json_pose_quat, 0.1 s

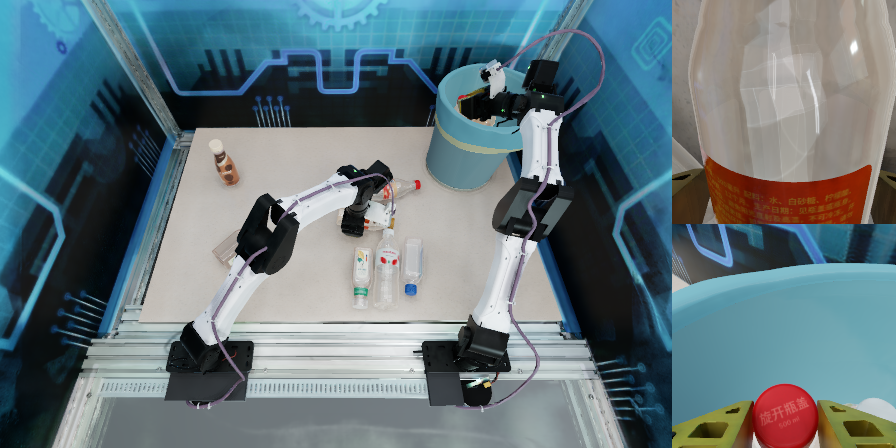R 617 -347 255, 69 59 -43, 64 -77 -2, 29. L 386 -54 28, 25 -3 -97, -95 21 -25, 76. Camera -116 0 852, 50 0 -86, 0 -100 -1
{"right": {"position": [0.617, -0.347, 0.255], "rotation": [0.193, -0.795, -0.283, -0.500], "gripper": 0.029}, "left": {"position": [0.386, -0.054, 0.028], "rotation": [0.089, -0.624, 0.771, -0.089], "gripper": 0.076}}

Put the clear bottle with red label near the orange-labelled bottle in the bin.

{"right": {"gripper": 0.054}, "left": {"gripper": 0.033}}
